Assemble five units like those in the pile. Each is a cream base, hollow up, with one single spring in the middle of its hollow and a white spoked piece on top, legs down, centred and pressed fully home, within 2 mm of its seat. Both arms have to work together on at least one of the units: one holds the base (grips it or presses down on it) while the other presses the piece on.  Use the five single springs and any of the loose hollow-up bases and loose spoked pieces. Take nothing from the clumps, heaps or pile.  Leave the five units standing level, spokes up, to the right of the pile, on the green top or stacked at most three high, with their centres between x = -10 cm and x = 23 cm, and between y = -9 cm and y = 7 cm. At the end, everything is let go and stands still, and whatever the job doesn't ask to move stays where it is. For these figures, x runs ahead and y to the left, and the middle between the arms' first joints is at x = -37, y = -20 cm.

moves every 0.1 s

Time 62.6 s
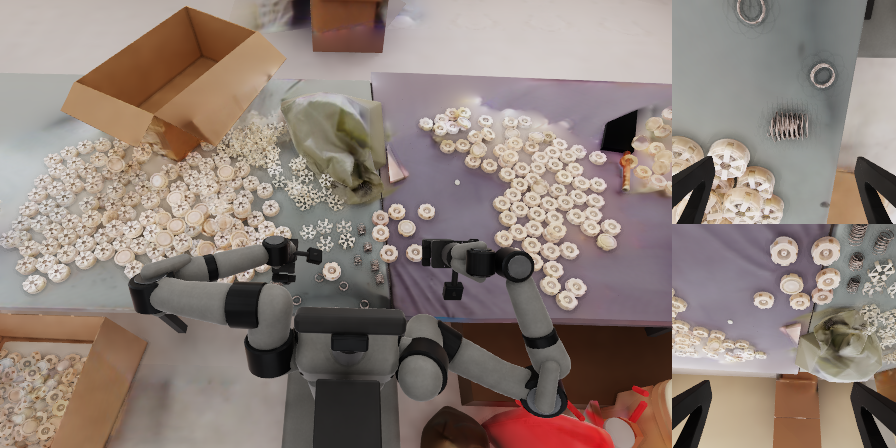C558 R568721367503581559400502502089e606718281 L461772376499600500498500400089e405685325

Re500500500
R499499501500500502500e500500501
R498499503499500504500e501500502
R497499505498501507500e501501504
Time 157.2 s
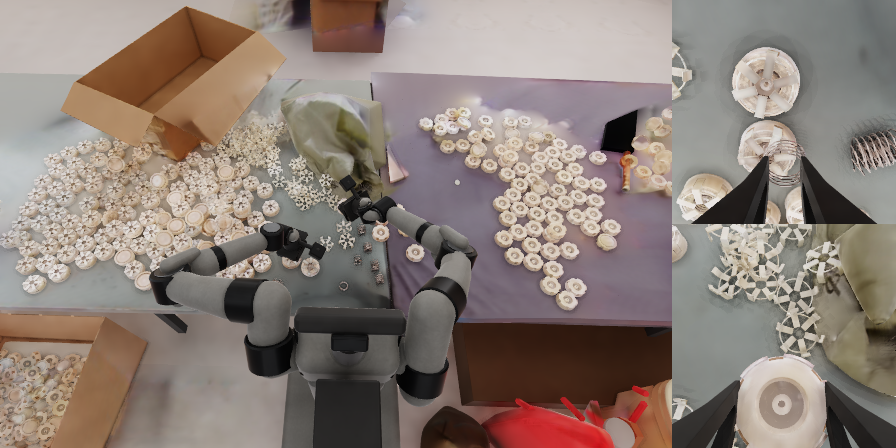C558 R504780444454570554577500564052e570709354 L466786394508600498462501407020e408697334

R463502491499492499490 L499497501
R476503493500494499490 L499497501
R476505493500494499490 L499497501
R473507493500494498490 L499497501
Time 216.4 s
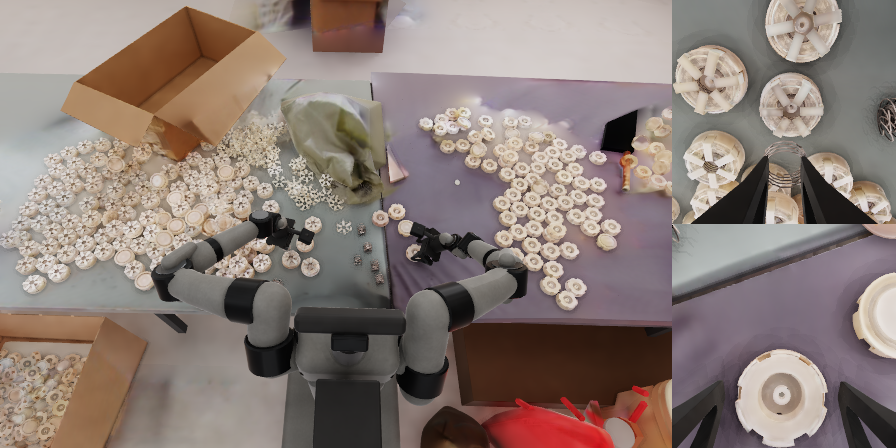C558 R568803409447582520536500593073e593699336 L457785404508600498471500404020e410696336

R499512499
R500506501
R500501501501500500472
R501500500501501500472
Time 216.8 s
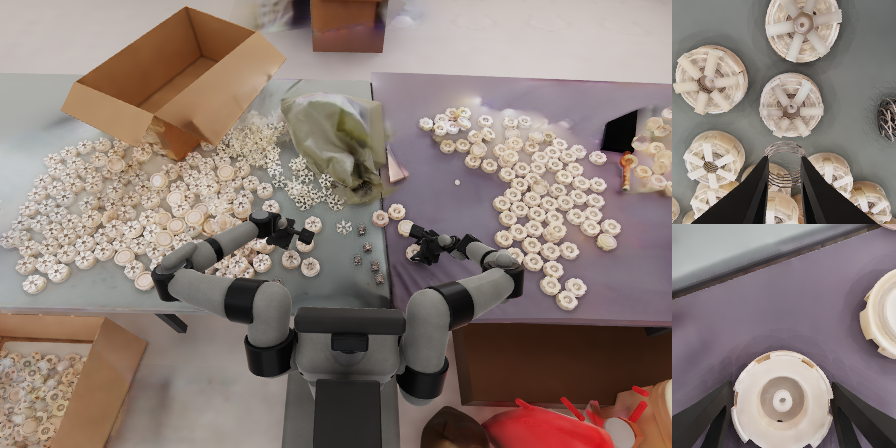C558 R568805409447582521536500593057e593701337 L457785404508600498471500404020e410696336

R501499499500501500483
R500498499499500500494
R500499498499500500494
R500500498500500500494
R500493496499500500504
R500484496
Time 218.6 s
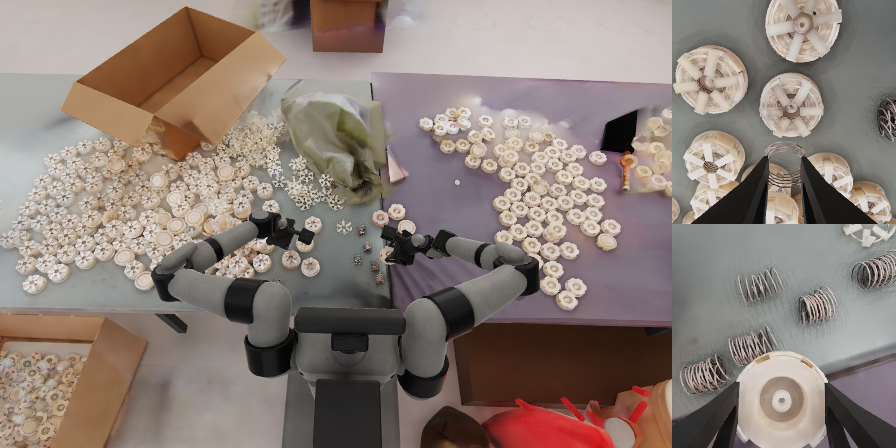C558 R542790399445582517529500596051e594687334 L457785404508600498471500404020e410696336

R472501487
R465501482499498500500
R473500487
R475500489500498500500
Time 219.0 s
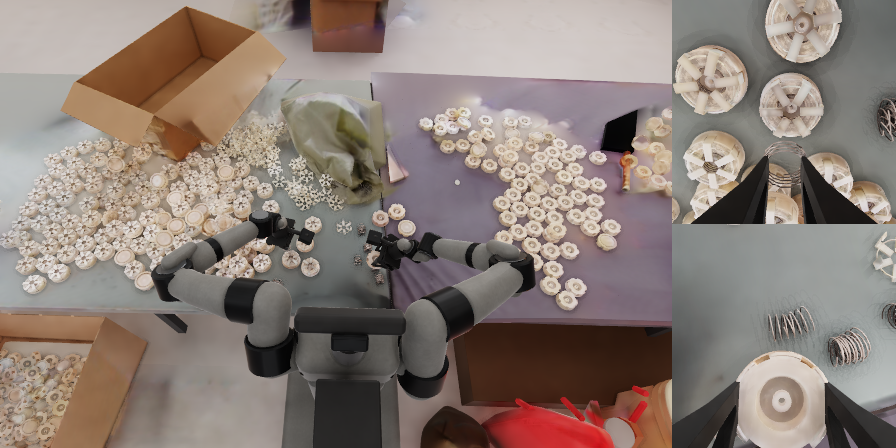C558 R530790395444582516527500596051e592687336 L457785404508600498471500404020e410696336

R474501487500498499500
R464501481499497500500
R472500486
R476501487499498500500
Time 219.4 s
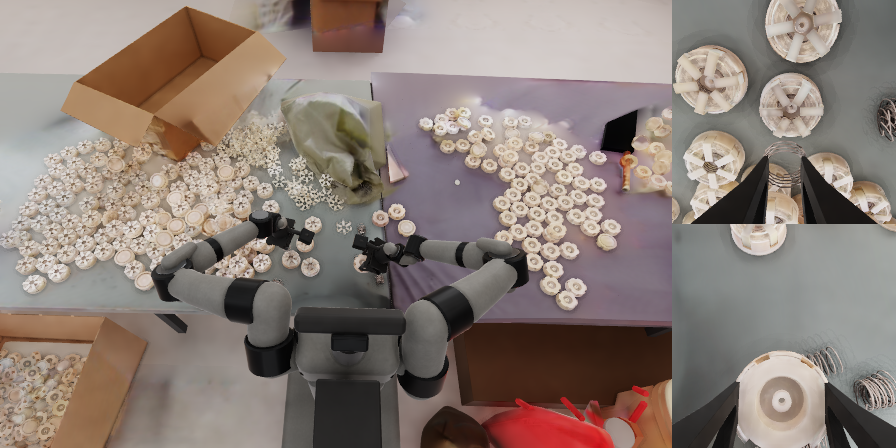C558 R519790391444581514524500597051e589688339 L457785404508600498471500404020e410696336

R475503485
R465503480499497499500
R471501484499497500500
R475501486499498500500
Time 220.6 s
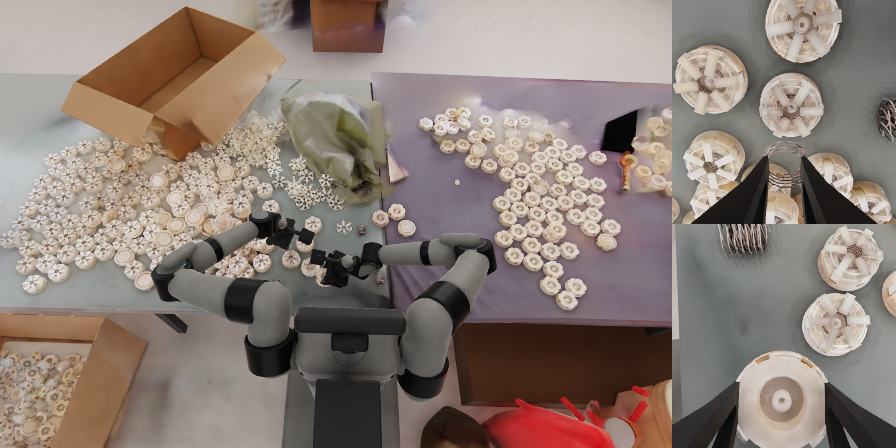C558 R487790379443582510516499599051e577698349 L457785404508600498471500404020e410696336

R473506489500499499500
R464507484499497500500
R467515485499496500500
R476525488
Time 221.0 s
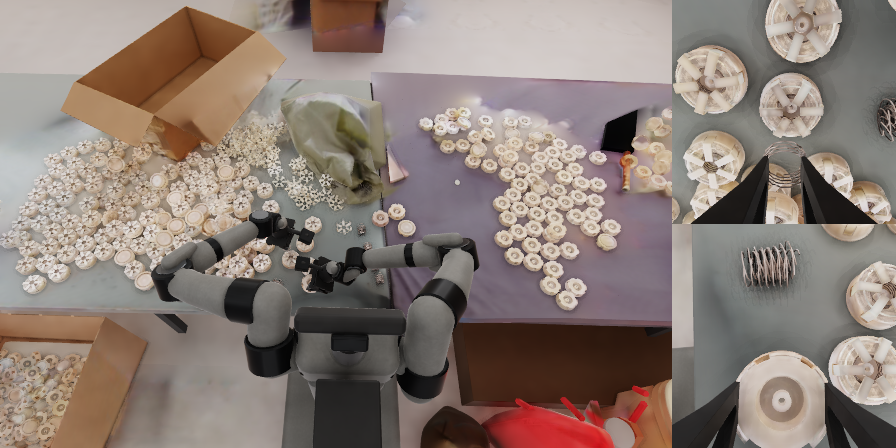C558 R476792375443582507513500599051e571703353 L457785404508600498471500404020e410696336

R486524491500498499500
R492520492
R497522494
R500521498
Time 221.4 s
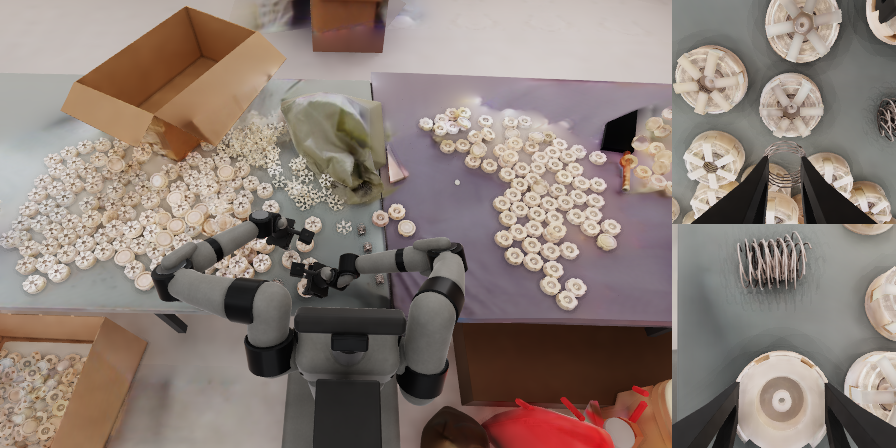C558 R472801374443582508512499599051e566710354 L457785404508600498471500404020e410696336

R500519495
R500511496
R501507496
R501503495499499500519
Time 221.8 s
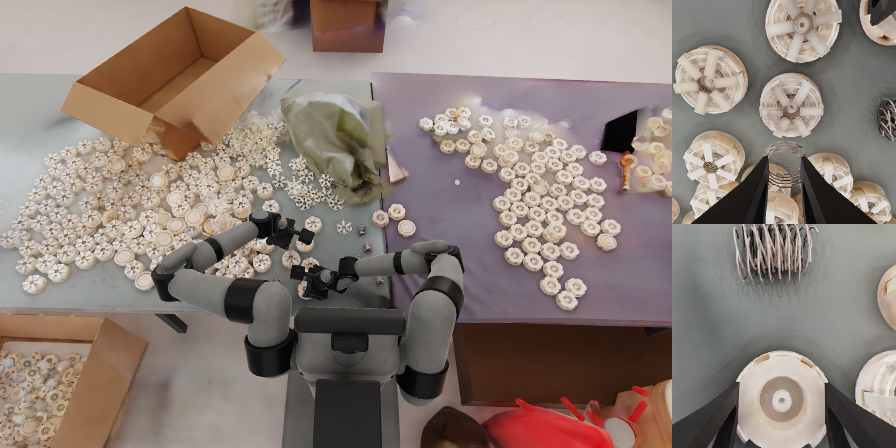C558 R471805374443582508512499599053e565713353 L457785404508600498471500404020e410696336

R501502496499499500519
R502501497499499499514
R503500498
R503493500e506498499
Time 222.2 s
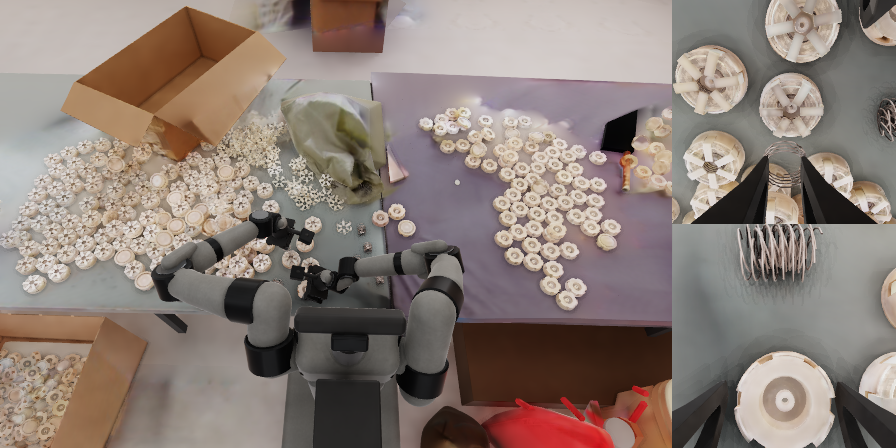C558 R472805373443582507512500599068e565712353 L457785404508600498471500404020e410696336

R503486500e508495499
R508474500
R514468499
R513477502
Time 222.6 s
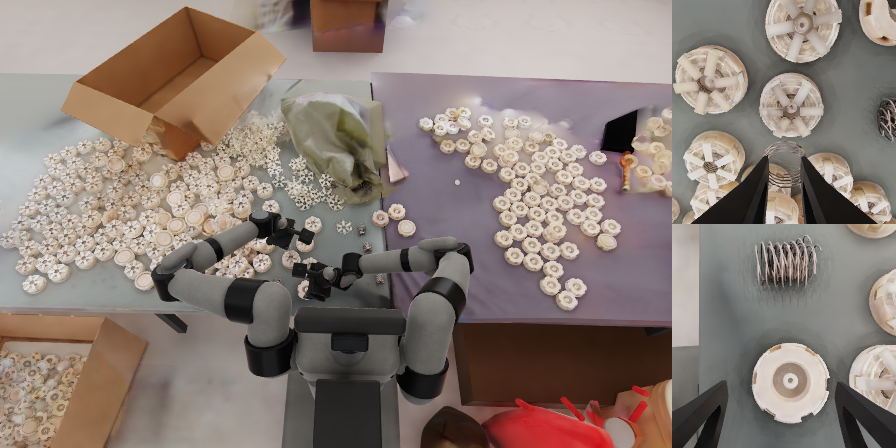C558 R474796372443582506511500599068e570707352 L457785404508600498471500404020e410696336

R520482503 L502501495500499500500
R527481500 L504503489500497500500
R529479498 L506504487500497500500
R531482500500501500506 L508505480500497500500
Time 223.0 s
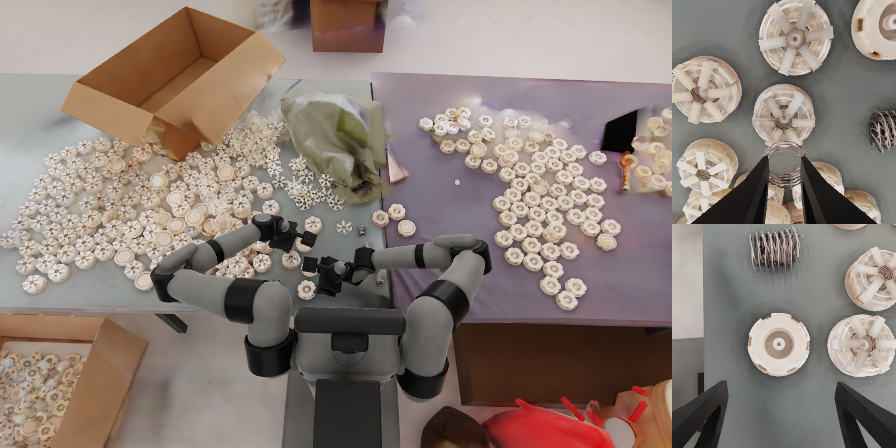C558 R483788373443582507511499599069e577699349 L459786401509600498474501404020e409695335

R533483497499500500506 L511503476500496500500
R532485498 L513503476500496500500
R529485501 L513503475500496501500
R526485499 L515504470500496501500
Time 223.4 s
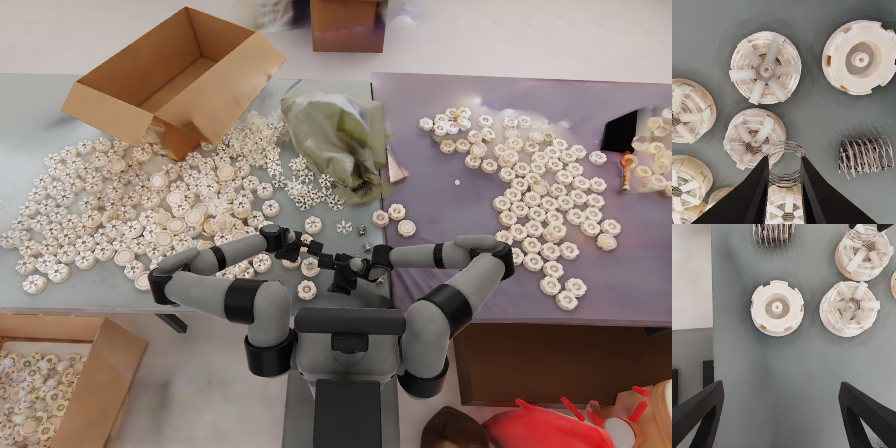C558 R495783372443582507512500599074e585690343 L464787391508600498479500402020e408695333

R525486497 L518505468500497500500
R522489499 L518506470500496500500
R517491499 L516508472500496500500
R513493498 L516508474500497500500
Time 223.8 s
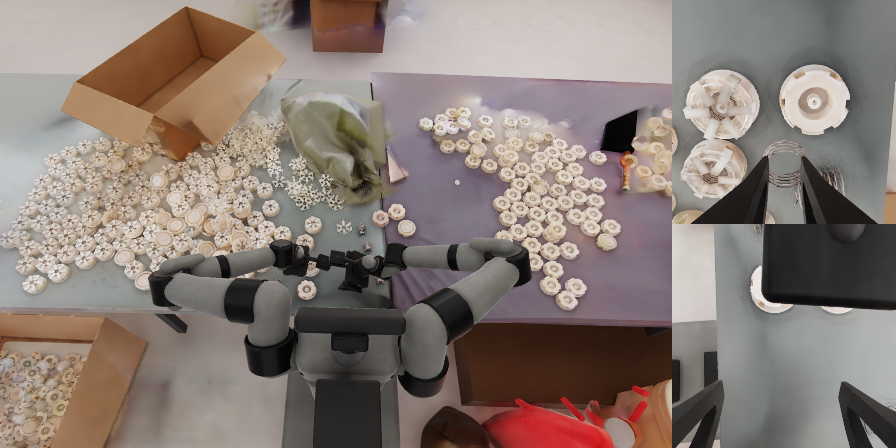C558 R503779372443582507512500599074e590684338 L470789380508600499484500401020e408697332

R508495496 L510505483
R507495497 L509507488500498499500
R507495496 L506510491
R508495497 L507512489499498500500
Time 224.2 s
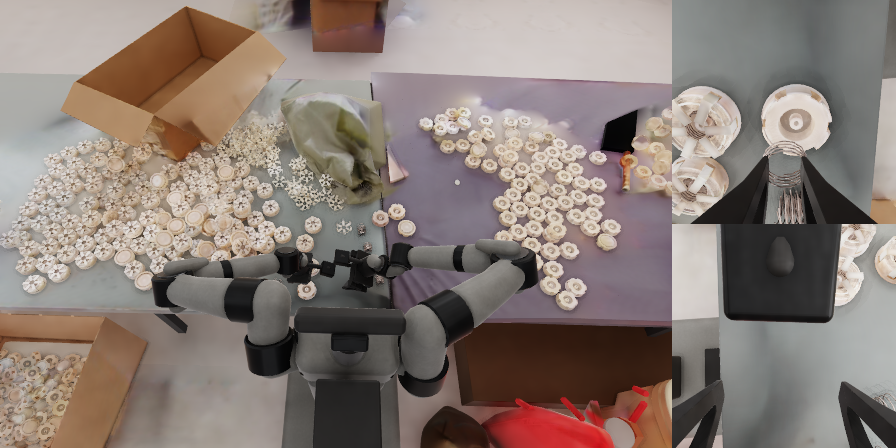C558 R506777372443582507512500599074e591682335 L473792376509600499487500401020e408700332

R506496497 L506510490
R504497497 L504507493500499500500
R503497496 L501507495
R504497496 L500507497e503499503
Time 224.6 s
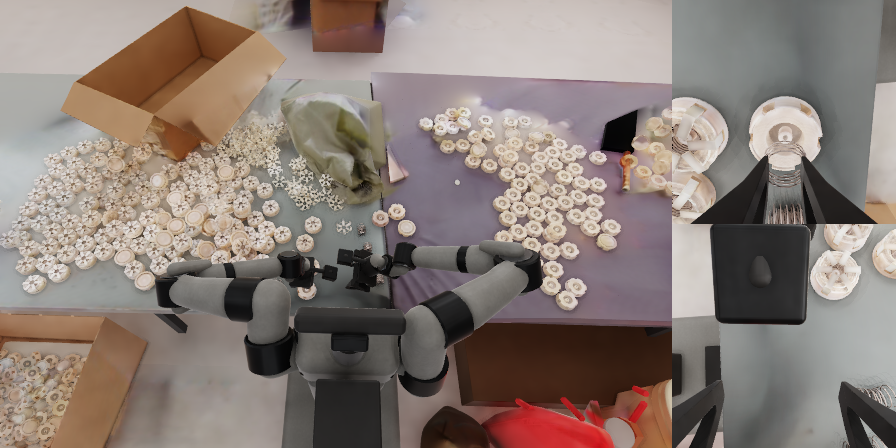C558 R508776372443582507512500599074e592680333 L474795373509600498488500401020e409702333

R503497496 L500507499e503499504
R503497497 L500505501
R503497496 L500504504
R502497497 L500503502
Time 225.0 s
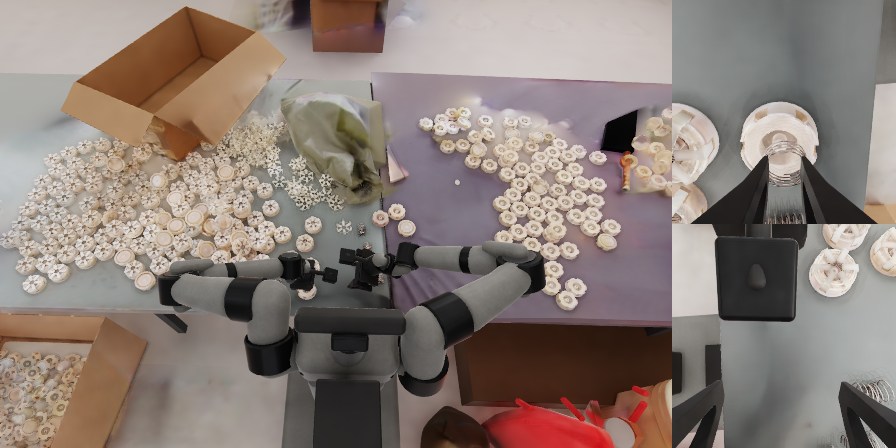C558 R509775372443582507512500599074e593679332 L474797373509600498488499401020e410702334

R501499496 L499502502
R500499497
R499499497
R499499497
R499499497
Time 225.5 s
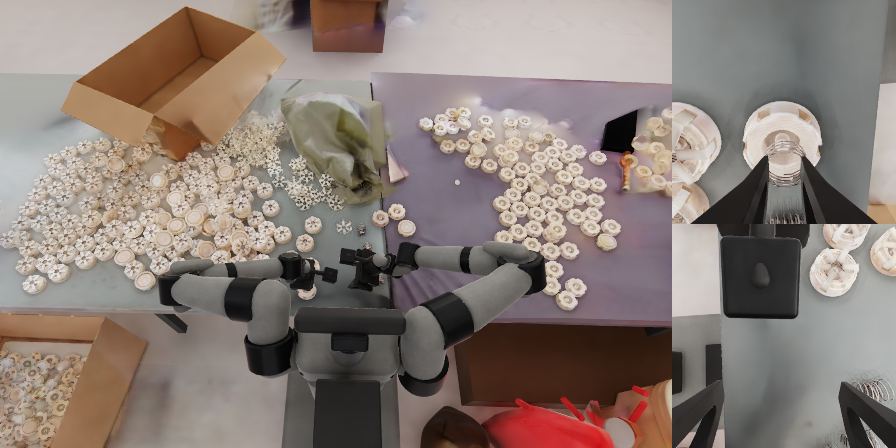C558 R509775372443582507512500599074e593679332 L474797373509600498488499401020e410702334

R499500497
R500500498
hold
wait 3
L499505500
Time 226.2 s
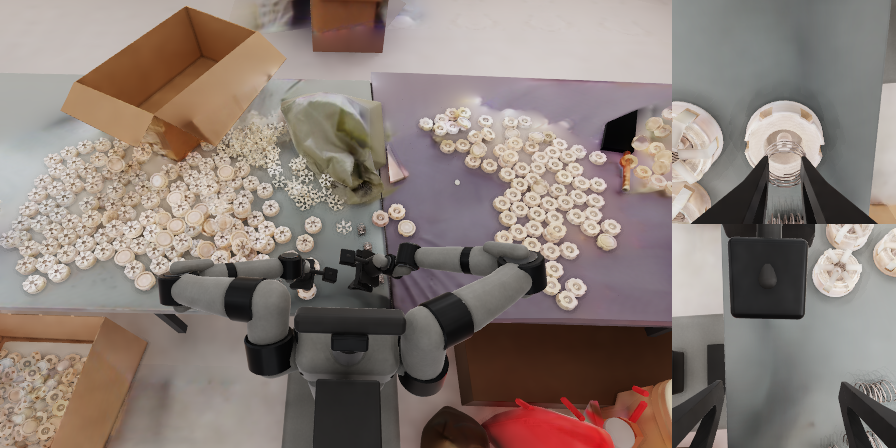C558 R509775371443582506511500599074e593679332 L474798374509600499488500401020e410703334

L498510501
L499512501
L501511500
L502506500
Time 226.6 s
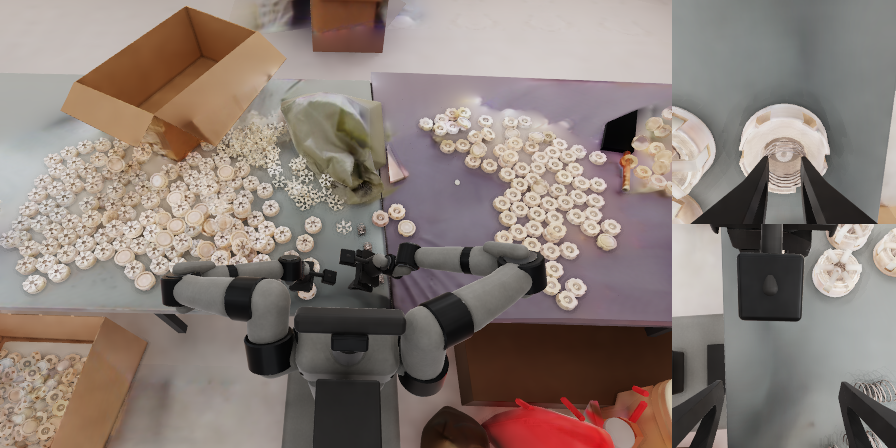C558 R509775371443582506511500599074e593679332 L473802374509600498488499401020e410705334

L501502500
L501499501501500500514
L501499502501500500512
L501498501500500500508
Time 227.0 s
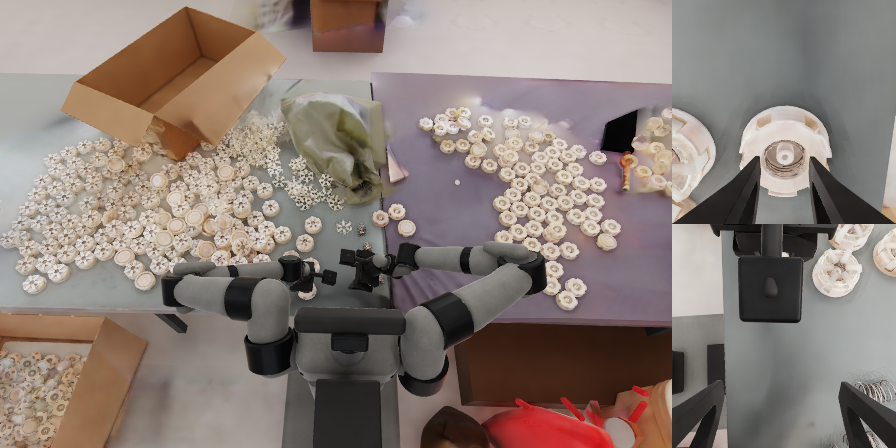C558 R509775371443582506511500599074e593679332 L474802374509600499488500401031e410705334

L501498500
L501491502500499499505
L501484505500498498505
L507480517500497496512
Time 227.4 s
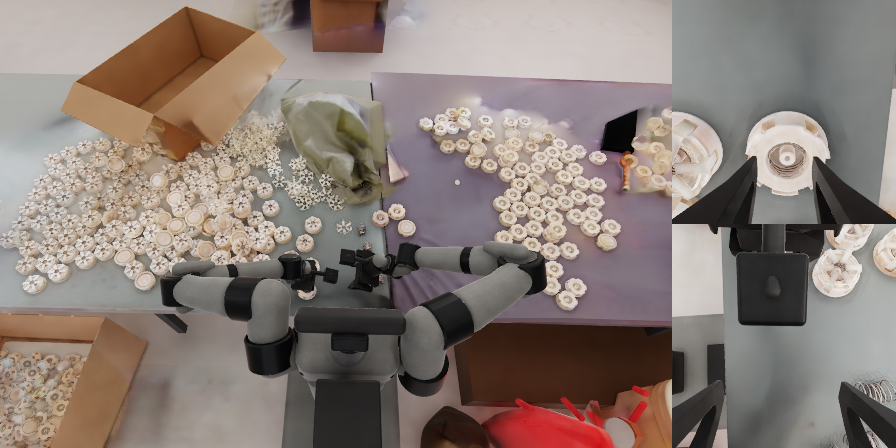C558 R509775371443582506511500599074e593679332 L476799375512599499489500401037e410705334

L509482528500497496509
L511486526500498496505
L515492525500498496510
L517496528499497496510
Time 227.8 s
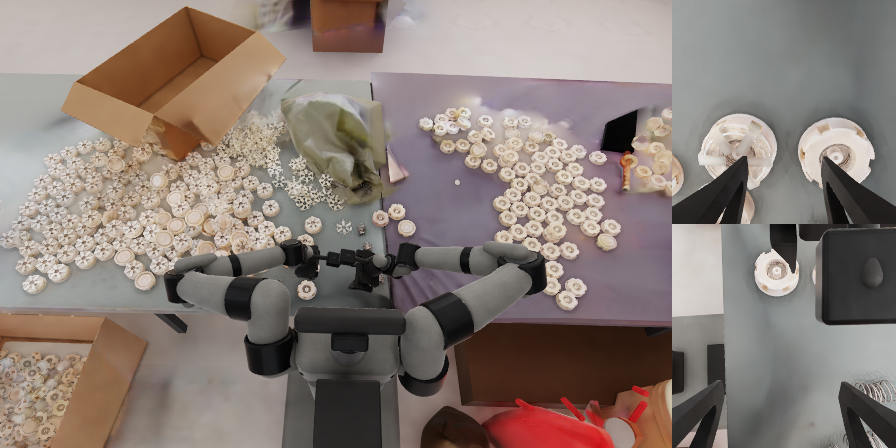C558 R509775371443582506511500599074e593679332 L480794386516599501493502400049e413705338

L518497531499497495506
L520497529499498494510
L519499528498498495509
L519498530499498495506
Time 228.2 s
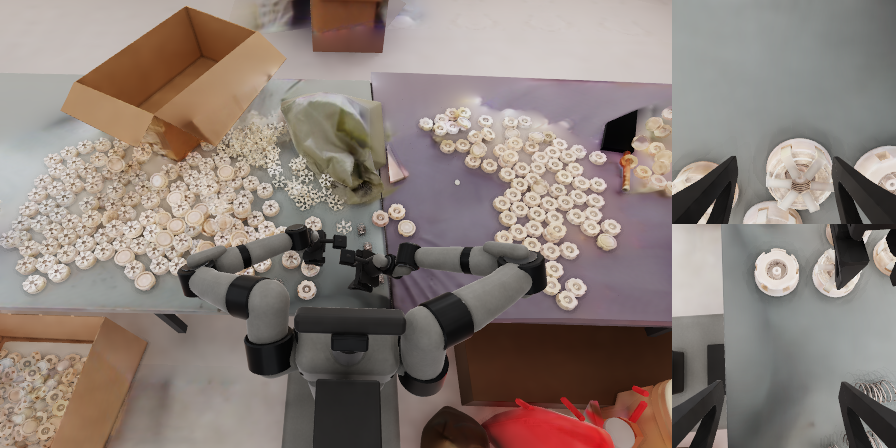C558 R509775371443582506511500599074e593679332 L486793400522597502497502400060e418710343

L521497531499498495507
L520497531499498495506
L519498532499498495500
L513498519499499496500
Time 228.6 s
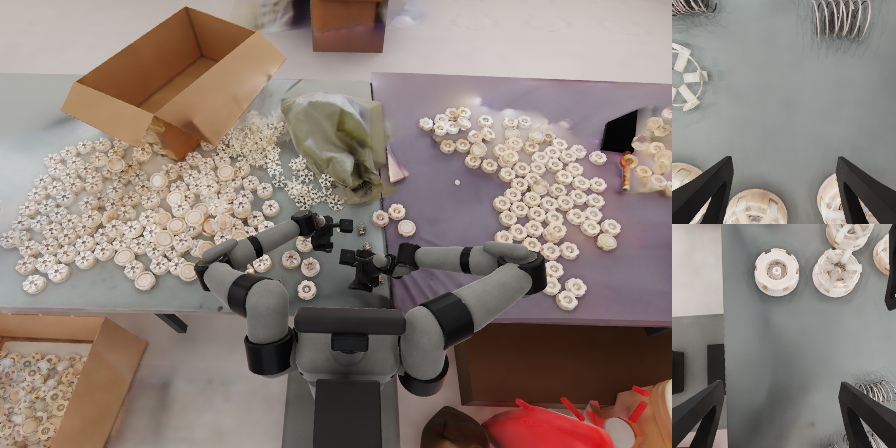C558 R509775371443582506511500599074e593679332 L493792412528596502500502400066e426714349

L513498518499498496500
L515499524499498496500
L518497533500498495500
L521497532500498495500
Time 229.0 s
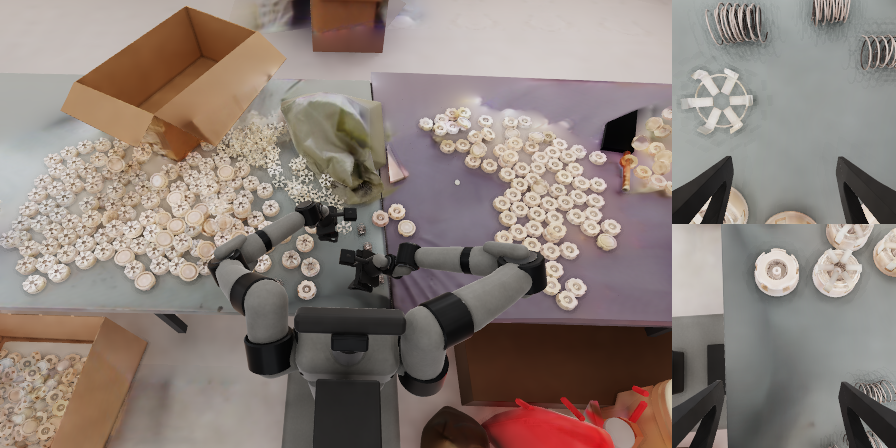C558 R509775371443582506511500599074e593679332 L499792423533594503504502400066e433717353

L521499530499498495500
L519500526499498495500
L514499516499499496500
L510504512499499497500
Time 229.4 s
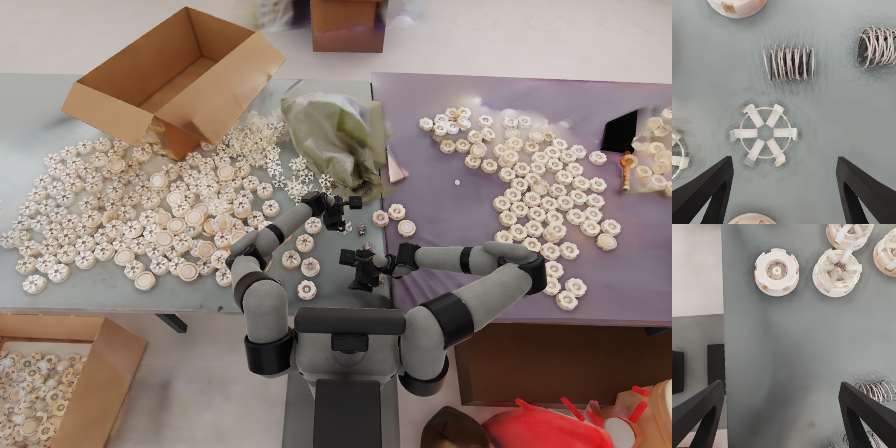C558 R509775371443582506511500599074e593679332 L505792432538592504507501400066e442719357

L507509511499499497500
L507509510499499497500
L508507506499499497500
L507504506
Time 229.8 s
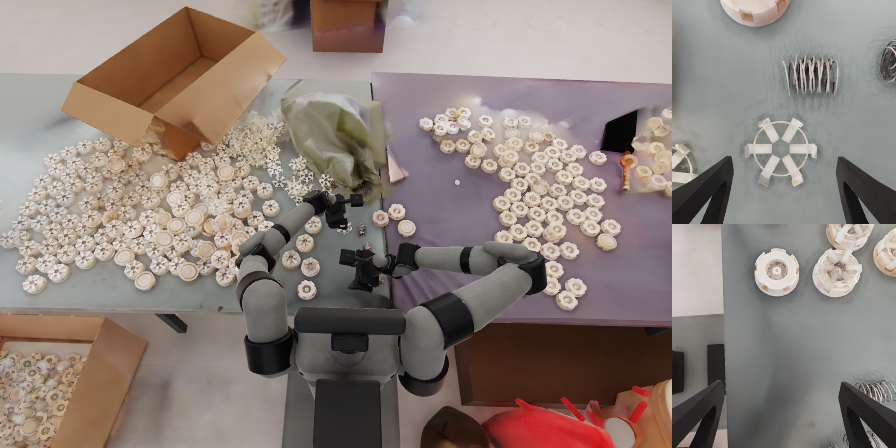C558 R509775371443582506511500599074e593679332 L507795436541591504509501400066e447721358

L503503504
L501504501
L501505500
L500506500
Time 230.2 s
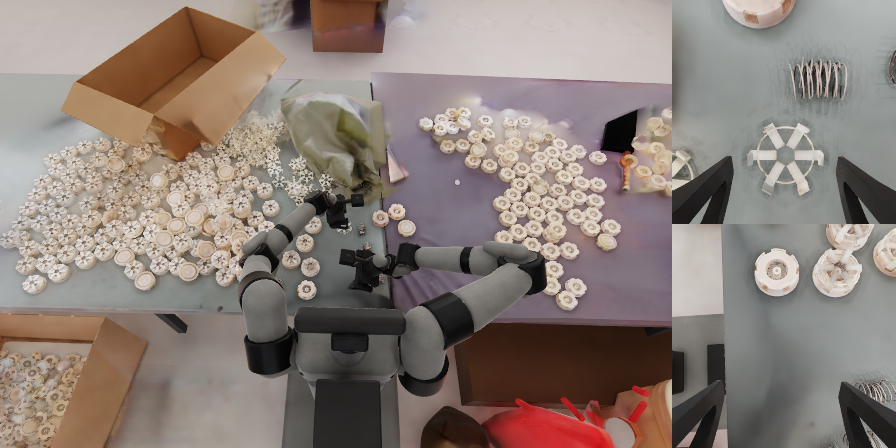C558 R509775371443582506511500599074e593679332 L507797437542591504509501400066e449722359

L500506500
L500505500
L500504500
hold
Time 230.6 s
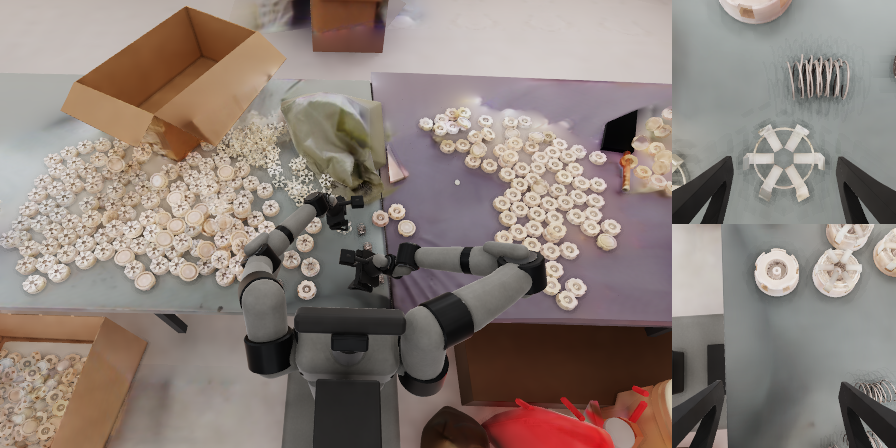C558 R509775371443582506511500599074e593679332 L507799437542591504508500400066e450722359

hold
hold
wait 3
L499506500
L498511500
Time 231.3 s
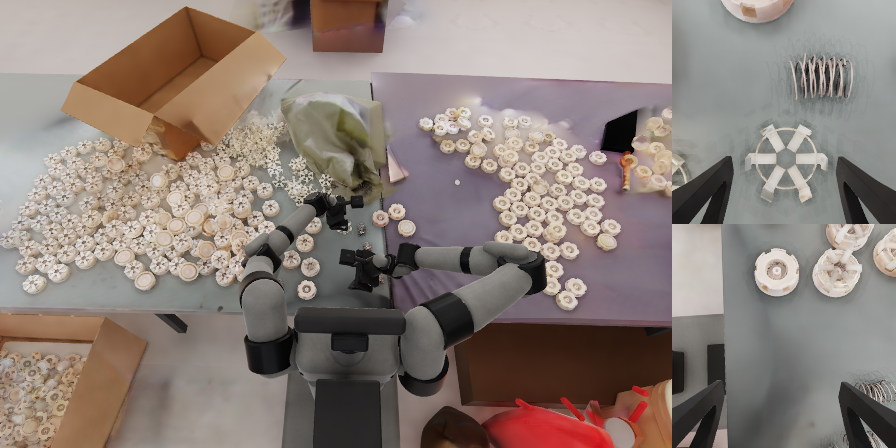C558 R509775371443582506511500599074e593679332 L507800437542591504508500400066e450723359

L499514499
L500513499
L502510500
L502509500
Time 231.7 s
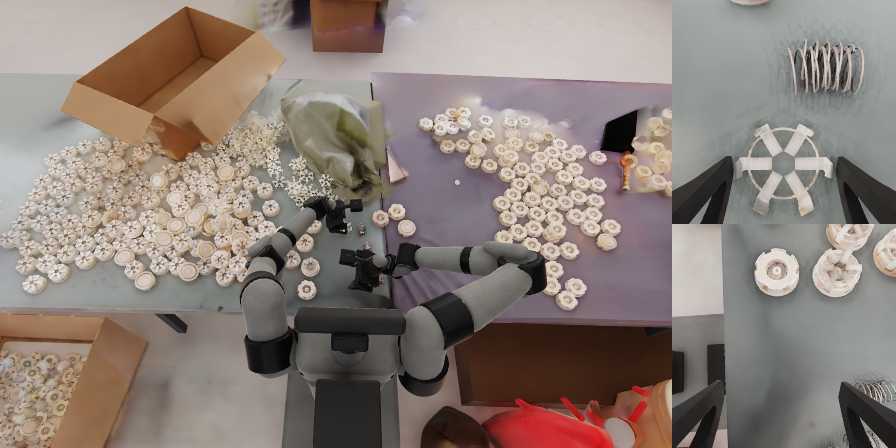C558 R509775371443582506511500599074e593679331 L507805437542591503508500400066e452724359

R500498505498501504500 L501506500
R501496511495502508500 L501503500
R505495517493505512500 L501500501501499499488
R507496518491506514500 L501499502501499499488
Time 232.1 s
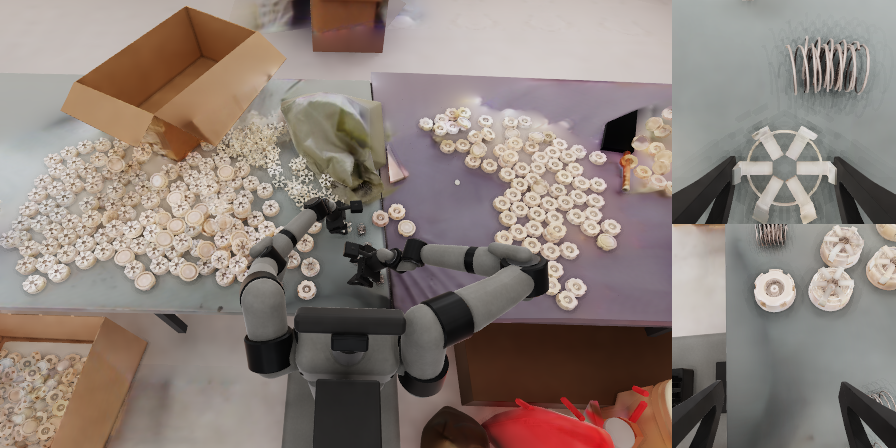C558 R509772375433574502513509599074e595680330 L507806437542591504509500400060e453725359

R506497514490506515500 L500499500500500500493
R505497515491506514500 L500498500500500500495
R504496515491505515500 L499498500500500500495
R504496515491505515500 L500499500500500500495
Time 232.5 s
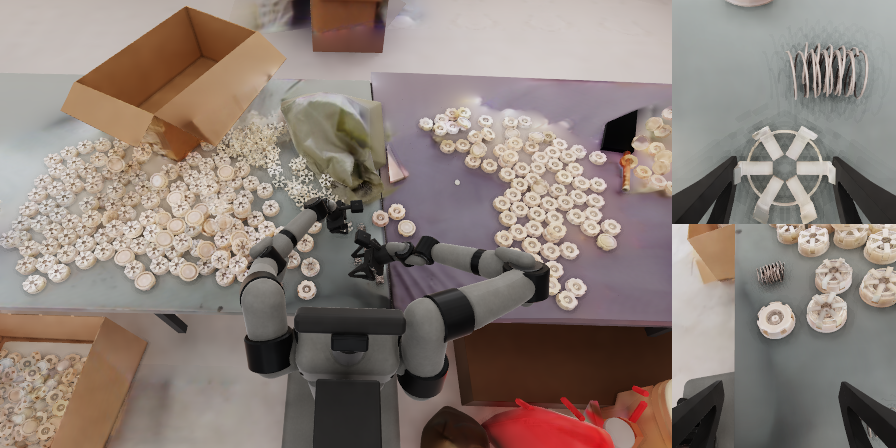C558 R510770380418558498515524596074e597685330 L508806437543590504509500400059e453725358

R505497515491506515500 L499492500500500500505
R504497514490505515500 L498484499
R503497515490505515500 L498477498501500497500
R502496515491505515500 L497475496501500494500
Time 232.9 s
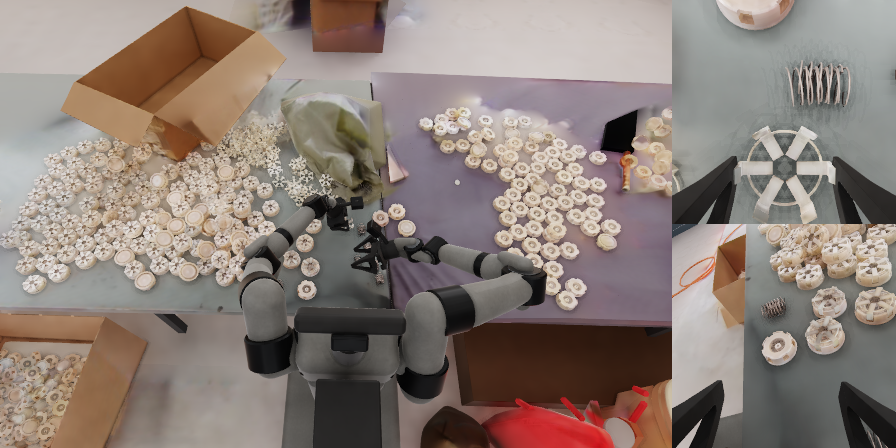C558 R511767385408539498514539591074e598692330 L509799436547588505509501400059e448724357

R501496513491505515500 L495476493503500489500
R502496514490505515500 L493478490504500486500
R503497515490505515500 L493480487504499483500
R503497515491505515500 L492482486503499483500
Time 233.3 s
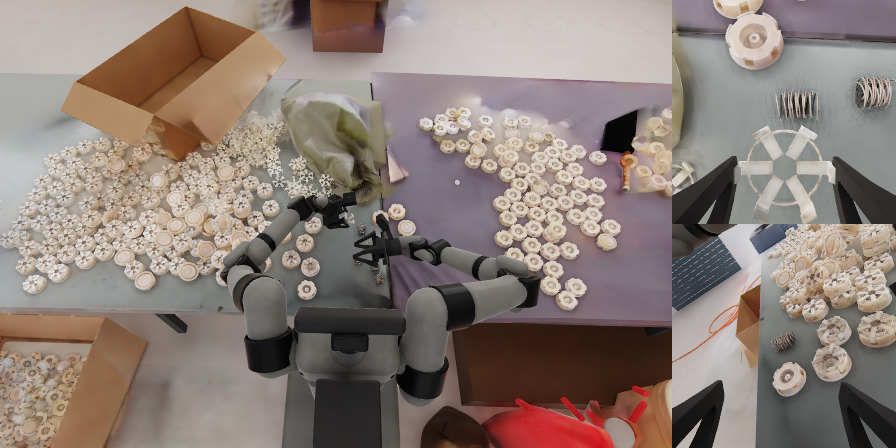C558 R512765390402517500509553584074e598698331 L508788433564576508509504400059e436726352

R502497514491505515500 L493481485504499483500
R503497514491505516500 L494481484504499483500
R503496514491505516500 L494482483504499482500
R502497514490505515500 L494484482504499482500
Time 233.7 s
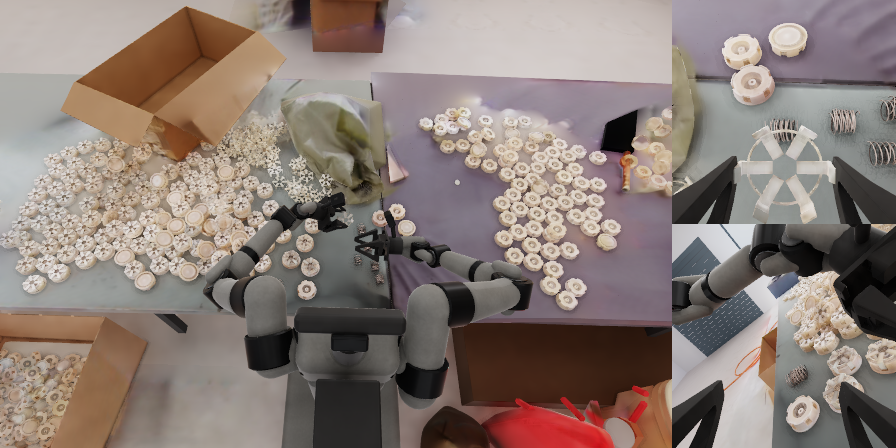C558 R513762395400495505501564577074e597706332 L507779427582556513510507401059e426730343

R502496514490504515500 L495484481504500483500
R502496514490504515500 L496483481504500483500
R502497514490505515500 L496481482504499482500
R502497513490505515500 L496481482504499482500
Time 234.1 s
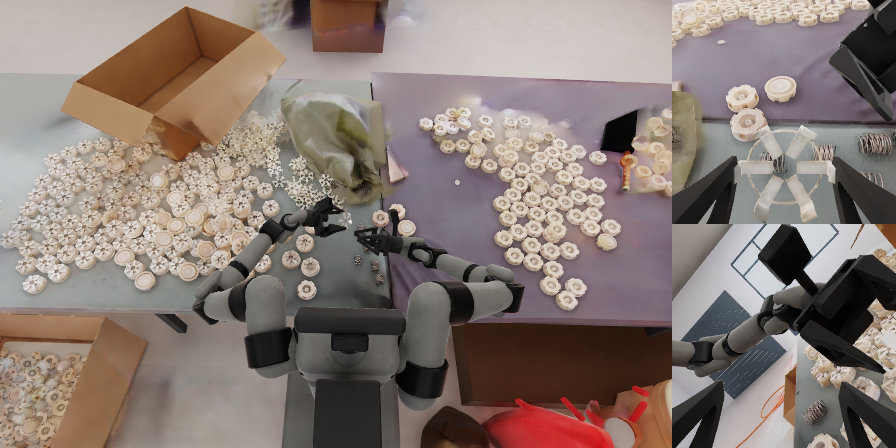C558 R514759400404475513490572569074e595713333 L506770420593533515512510401059e420735334

R501497513490504515500 L496483481503500482500
R501496514490504516500 L497482481503500482500
R500496514490505516500 L497481480504500482500
R499496513491504515500 L498482481504500483500
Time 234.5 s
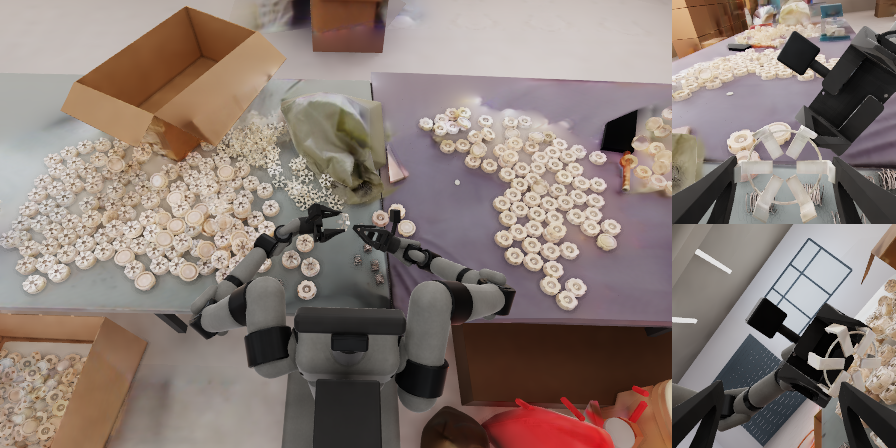C558 R514757405412458521479576561074e593719333 L505762415598510517516512402059e418739327

R500499508494502509500 L498491487502500490500
R499499506496502505500 L499492489501501492500
R498498506497502504500 L499487490502501491500
R497498506497502504500 L500487491502501491500
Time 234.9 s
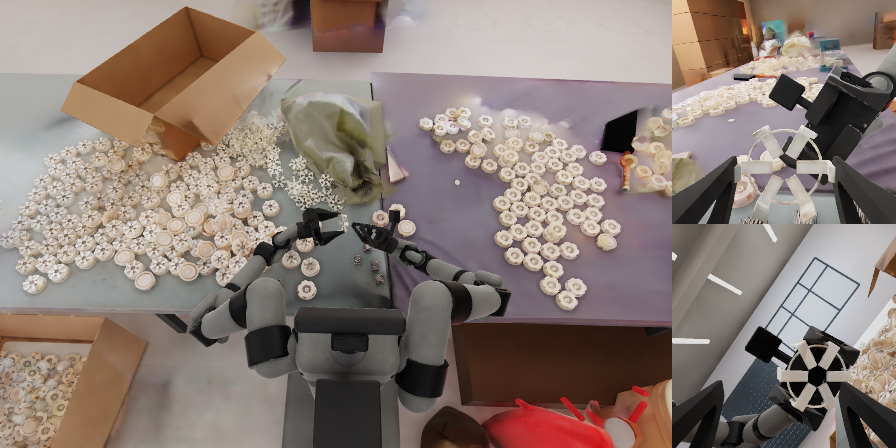C558 R514756407417451526473577558074e591722334 L504758411598495517518513402059e418742323

R495499505497501503500 L500492491501501493500
R497500504498500502500 L500494494501500495500
R497500502 L500493495502500495500
R497500501 L500494495501500495500
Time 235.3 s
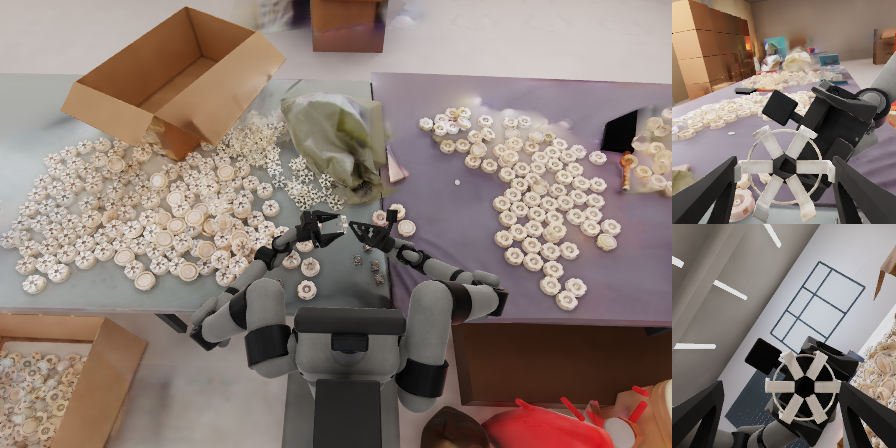C558 R512754408418449527470577556074e590723334 L503756408598487517519513403059e418743321

R496501500 L500494495501501495500
R495501500 L501494494501501494500
R494500500 L500493496502501494500
R494500500 L500496496501500495500
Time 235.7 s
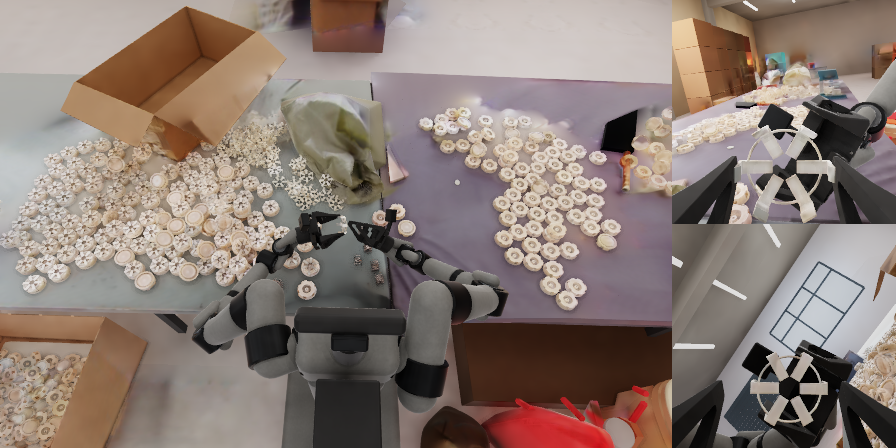C558 R511754408418449527470577557074e590723334 L503753406596479516519513403059e419745320

R496501500 L500498498
R498502500
R499503500
R499503500 L500498500
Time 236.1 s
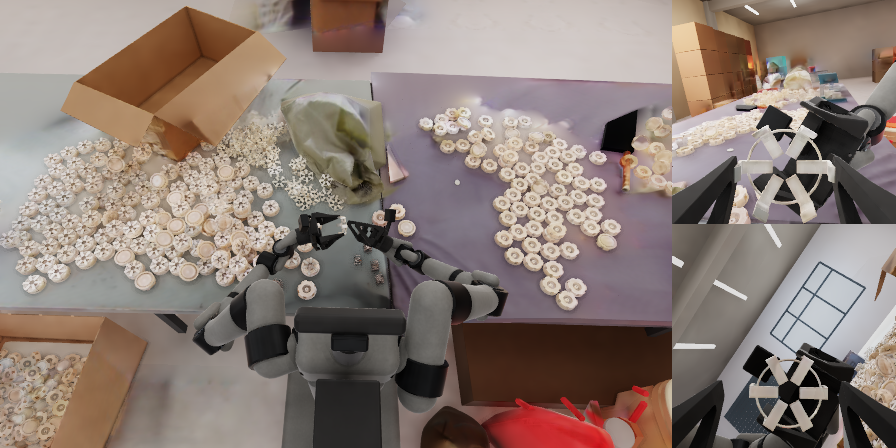C558 R511754408419449527470577557074e590723334 L503753406596478516520513403059e419746319

R499503500
R499502500
hold
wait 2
R492497501
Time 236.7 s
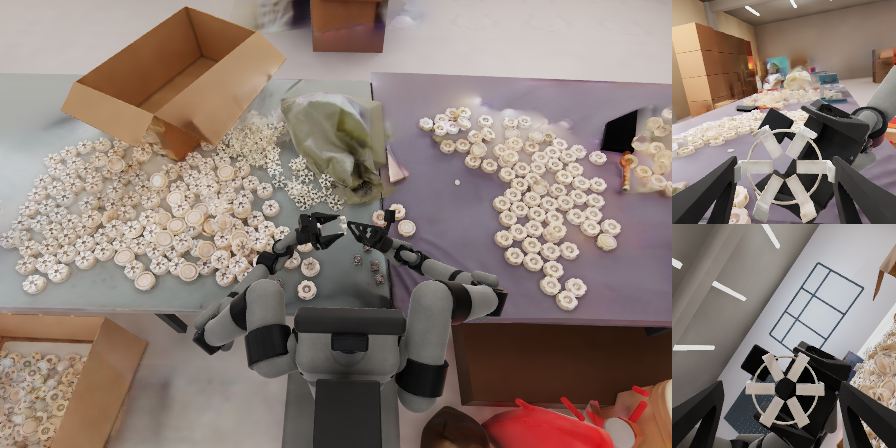C558 R510754408419449528471577556074e590723334 L503753406596478517520513403059e419746319

R485494501
R480493499
R482494497
R490497498
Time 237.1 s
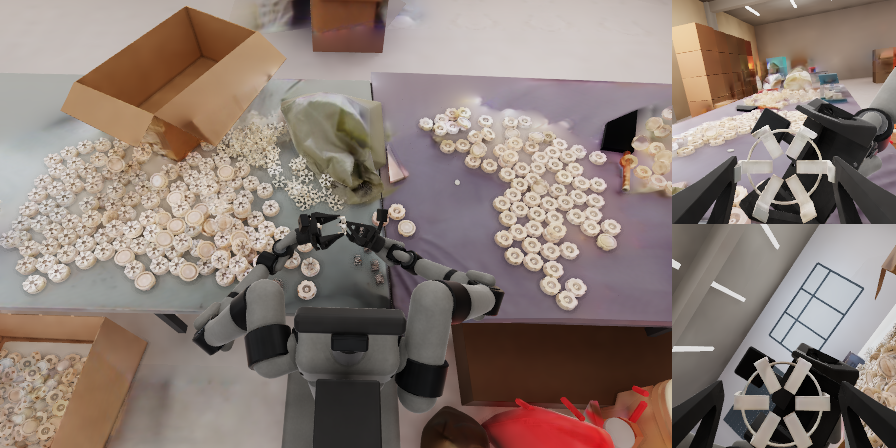C558 R504753408419449528470577556074e589724335 L503753406596478517520513403059e419746319

R495498499
R500499500500500499481
R501499500500500499481
R502500500500500500489
